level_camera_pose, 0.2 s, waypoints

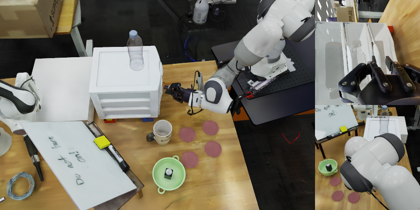R 49 1121 768, -83 28 48, 24 96 -14, 28. Camera 1255, 0 86 52, 100 0 0
R512780442417528548524596486028

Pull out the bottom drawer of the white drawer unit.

R509782443417528548524596486028
